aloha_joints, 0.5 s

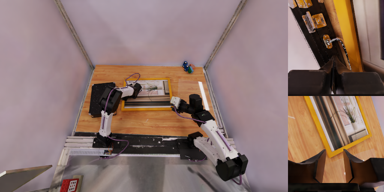R joints 18 44 36 -27 -30 -48, 231 -169 172, 53 69 -49, 84 -35 41, 42. L joints -28 123 77 -42 -56 4, 376 265 33, 41 72 -56, -30 -47 -83, 0. Camera -167 14 959, 51 2 -86, 1 -100 -2
[-0.493, 2.151, 1.347, -0.730, -0.983, 0.066, 0.00, 0.314, 0.771, 0.630, -0.468, -0.526, -0.830, 0.45]

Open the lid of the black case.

[-0.470, 2.050, 1.361, -0.809, -0.989, 0.111, 0.00, 0.314, 0.771, 0.630, -0.468, -0.526, -0.830, 0.47]
